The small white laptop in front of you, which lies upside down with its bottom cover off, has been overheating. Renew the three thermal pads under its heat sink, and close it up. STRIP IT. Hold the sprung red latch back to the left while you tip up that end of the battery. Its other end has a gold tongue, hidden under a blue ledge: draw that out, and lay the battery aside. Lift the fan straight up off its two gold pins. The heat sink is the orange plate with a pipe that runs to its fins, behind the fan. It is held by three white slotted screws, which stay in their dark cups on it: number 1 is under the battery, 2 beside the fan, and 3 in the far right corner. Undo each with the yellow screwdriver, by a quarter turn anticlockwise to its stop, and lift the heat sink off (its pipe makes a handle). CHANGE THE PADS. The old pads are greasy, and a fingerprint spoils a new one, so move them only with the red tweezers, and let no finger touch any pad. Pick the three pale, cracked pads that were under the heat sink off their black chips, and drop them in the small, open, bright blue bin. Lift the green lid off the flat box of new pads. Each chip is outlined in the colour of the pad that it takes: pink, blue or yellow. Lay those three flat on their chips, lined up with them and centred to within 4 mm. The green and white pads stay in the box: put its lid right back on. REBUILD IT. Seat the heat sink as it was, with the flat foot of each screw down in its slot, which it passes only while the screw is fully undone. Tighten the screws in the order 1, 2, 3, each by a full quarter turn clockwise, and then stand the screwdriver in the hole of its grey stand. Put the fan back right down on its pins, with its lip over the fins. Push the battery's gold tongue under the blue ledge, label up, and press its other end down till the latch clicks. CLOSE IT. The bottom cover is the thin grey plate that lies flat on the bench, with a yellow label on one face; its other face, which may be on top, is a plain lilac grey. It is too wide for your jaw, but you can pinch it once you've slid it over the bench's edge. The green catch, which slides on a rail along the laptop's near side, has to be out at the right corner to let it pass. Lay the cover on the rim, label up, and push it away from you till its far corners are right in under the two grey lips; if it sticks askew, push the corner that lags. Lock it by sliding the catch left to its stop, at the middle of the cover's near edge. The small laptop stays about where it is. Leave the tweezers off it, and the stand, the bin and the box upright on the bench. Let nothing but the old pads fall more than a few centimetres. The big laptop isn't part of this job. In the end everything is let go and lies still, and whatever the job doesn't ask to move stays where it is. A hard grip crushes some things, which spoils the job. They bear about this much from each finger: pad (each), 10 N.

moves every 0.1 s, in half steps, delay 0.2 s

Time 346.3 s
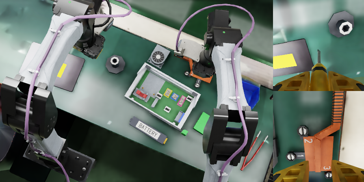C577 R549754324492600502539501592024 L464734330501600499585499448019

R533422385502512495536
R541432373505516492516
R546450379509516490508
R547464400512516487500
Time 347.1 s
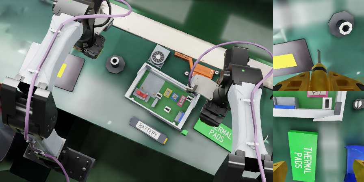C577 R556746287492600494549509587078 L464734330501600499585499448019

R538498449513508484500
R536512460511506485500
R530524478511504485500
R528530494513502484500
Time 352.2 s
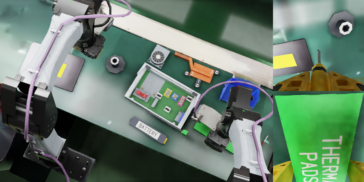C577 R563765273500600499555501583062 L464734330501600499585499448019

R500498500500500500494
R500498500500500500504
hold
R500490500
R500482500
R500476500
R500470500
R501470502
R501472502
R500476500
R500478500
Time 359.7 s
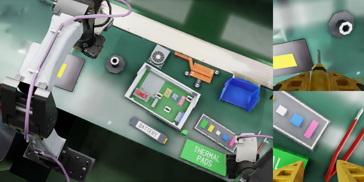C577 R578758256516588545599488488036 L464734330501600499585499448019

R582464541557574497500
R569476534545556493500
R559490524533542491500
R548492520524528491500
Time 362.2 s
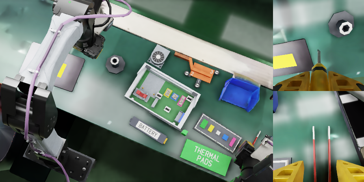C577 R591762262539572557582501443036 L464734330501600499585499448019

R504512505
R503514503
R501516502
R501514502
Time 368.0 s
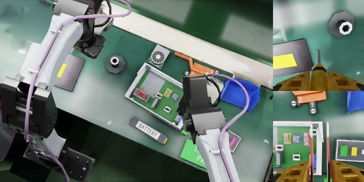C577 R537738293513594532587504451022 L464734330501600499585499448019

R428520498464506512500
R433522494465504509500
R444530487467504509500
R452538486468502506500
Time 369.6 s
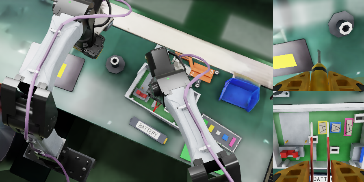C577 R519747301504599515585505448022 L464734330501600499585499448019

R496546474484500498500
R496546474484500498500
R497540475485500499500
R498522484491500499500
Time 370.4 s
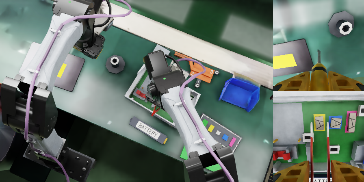C577 R518753297505600508586500448022 L464734330501600499585499448019

R499504498
R499510498500496500500
R499510498
R501510502
R500512504
R499514503
R499512503
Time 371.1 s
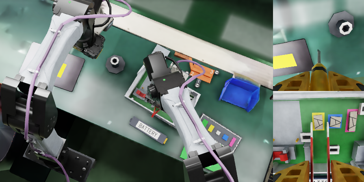C577 R518754297504600508586501448022 L464734330501600499585499448019

R501508502
R499504503
R501504502
R501504502
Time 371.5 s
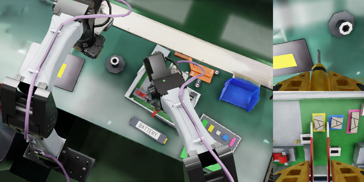C577 R518755297504600509586501448022 L464734330501600499585499448019

R500504500
hold
hold
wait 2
R500502500
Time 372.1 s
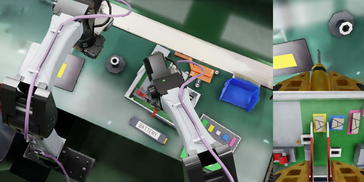C577 R518756297504600509586501449022 L464734330501600499585499448019

R500504500
R500504500500500500495
R500502500500500500495
R500500500500500500495
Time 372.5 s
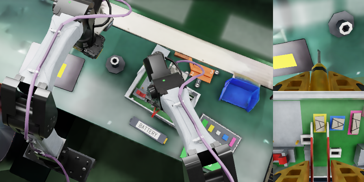C577 R518756297504600509586501450020 L464734330501600499585499448019

hold
hold
hold
hold
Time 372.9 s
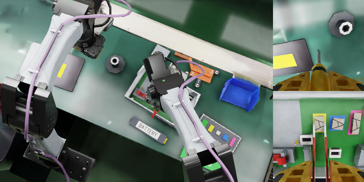C577 R518756297504600508586500450018 L464734330501600499585499448019

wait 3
R501492502
R501484502
R499474503
R500464504
R500438504
R500414504
R517402500
R536398493
R575418484502500499500
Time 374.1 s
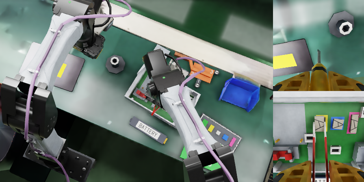C577 R518750299504600509587501450018 L464734330501600499585499448019

R608432484
R630446486508500499500
R634464480505498496500
R625476480503494497500
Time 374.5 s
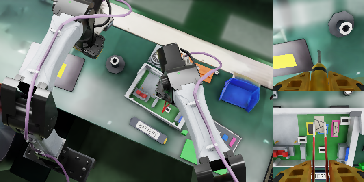C577 R531743299504599510586501448018 L464734330501600499585499448019

R619478486507492497500
R610474492510490498500
R606470496512490498500
R593468503516490498500
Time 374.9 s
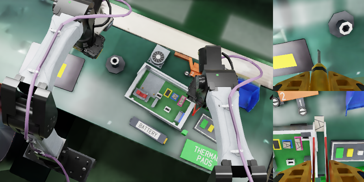C577 R552745295506600506585498447018 L464734330501600499585499448019

R585470504516492498500
R574470504514492497500
R571470505513494495500
R558472506513494495500
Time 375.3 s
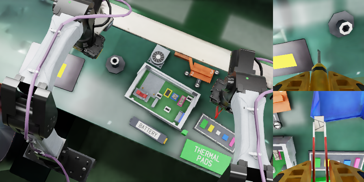C577 R564744295505600507586500449018 L464734330501600499585499448019

R551472510514496497500
R541472512514496497500
R534472515512498498500
R524472517512498498500
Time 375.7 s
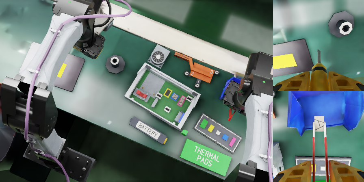C577 R573744293506599508587499450018 L464734330501600499585499448019

R517472517512498498500
R514472518512500498500
R514472518512502498500
R514472518512502498500
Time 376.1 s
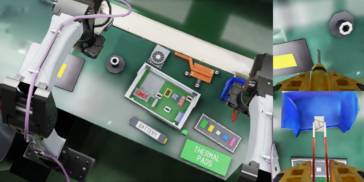C577 R574744293505599509588499452018 L464734330501600499585499448019

R514472518512502498500
R513474516511502496500
R509480512507502497500
R505486507
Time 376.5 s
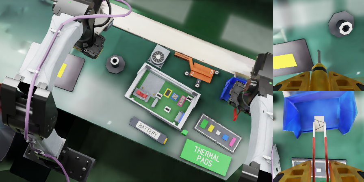C577 R575743294506599511587500451018 L464734330501600499585499448019

R501488504
R500492500
R499494498
R499494498
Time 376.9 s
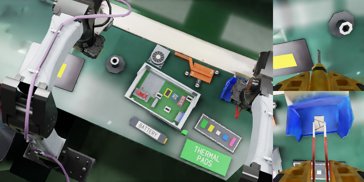C577 R576742295506599513587501451018 L464734330501600499585499448019

R499494498
R499494498
R499496498
hold
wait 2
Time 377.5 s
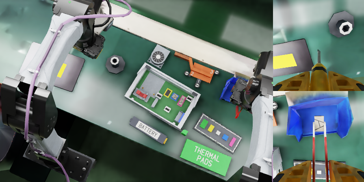C577 R576741295507599514587501451018 L464734330501600499585499448019

hold
R499500498500500500504
hold
hold
hold
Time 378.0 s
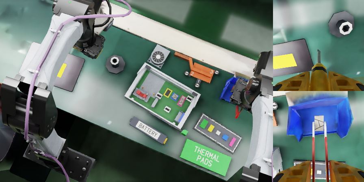C577 R576741295507599514587501451021 L464734330501600499585499448019

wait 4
R495490498
R489478498
R459474499498502501500
R431474499496506501500
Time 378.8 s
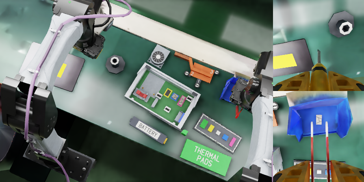C577 R576740295507599514587501451021 L464734330501600499585499448019

R393482496493508503500
R373490493491510504500
R373494489489516504500
R383496485488520502500
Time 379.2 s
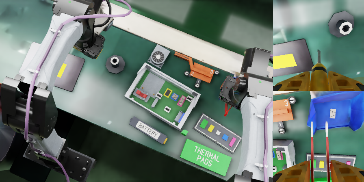C577 R561737297505599515588503452021 L464734330501600499585499448019

R398498486489522500500
R406496489490520497500
R417498491490518497500
R425504490488518496500
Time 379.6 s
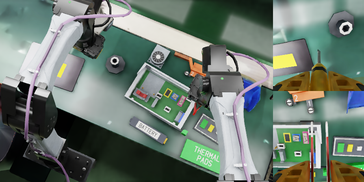C577 R541735296501599512585505448021 L464734330501600499585499448019

R436514490487518494500
R444524489484516493500
R457540489482512492500
R469550491482510492500
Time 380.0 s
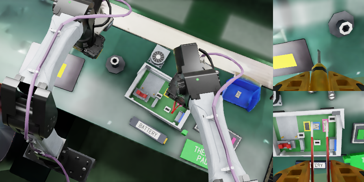C577 R528732296499599513583508444021 L464734330501600499585499448019

R484558491484510491500
R492564495487508490500
R498570494488504492500
R502580495488502492500
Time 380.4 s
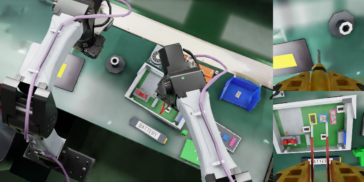C577 R523735296500599510580506441021 L464734330501600499585499448019

R503586497490502491500
R504586499490502491500
R504584499492502490500
R504580499493500492500
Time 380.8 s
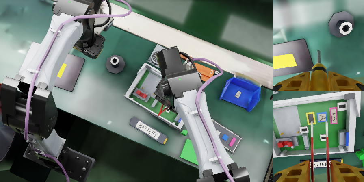C577 R523741295500600509580505440021 L464734330501600499585499448019

R504572499493500492500
R503566497492500490500
R503556497492500490500
R504550494490500491500
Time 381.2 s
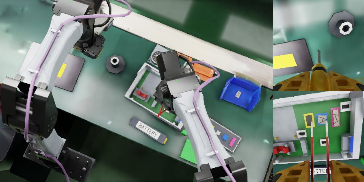C577 R523746296500600509580506440021 L464734330501600499585499448019

R505546492490500491500
R506546489490500491500
R506546489487500490500
R506546487487500490500
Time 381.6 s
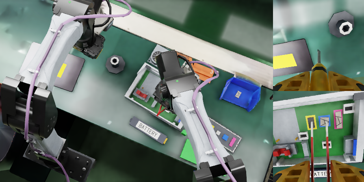C577 R522747296499599510580507440021 L464734330501600499585499448019

R506538489490500491500
R505522492493500494500
R504506499
hold
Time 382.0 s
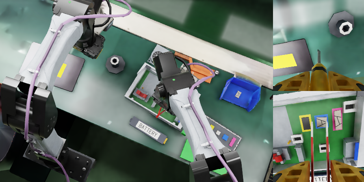C577 R523753295503600505580501440021 L464734330501600499585499448019

hold
hold
hold
hold
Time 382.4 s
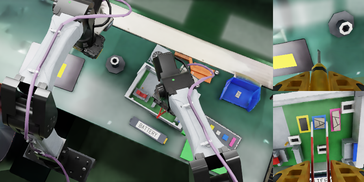C577 R523753295504600505580500440021 L464734330501600499585499448019

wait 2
R500502500
R500508500501498502500
R500514500
R501520497
R502520495
R502516495
R501510497
R500508496
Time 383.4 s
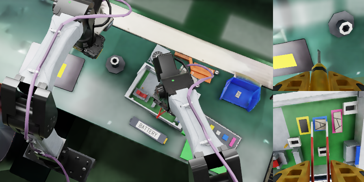C577 R523755295504600506580501440021 L464734330501600499585499448019

R502506495
R502506495
R502506495
R500504496
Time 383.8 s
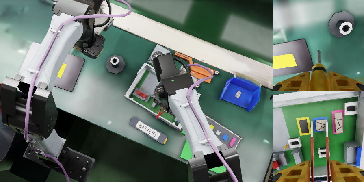C577 R523755295504600506580501440021 L464734330501600499585499448019

hold
hold
hold
hold
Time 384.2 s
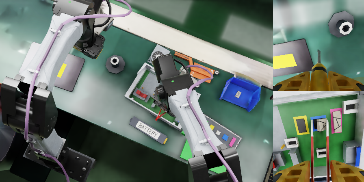C577 R523756295504600505580500440021 L464734330501600499585499448019

hold
R498492501
R498486501
R498480501
R498472501
R496478500
R496482500
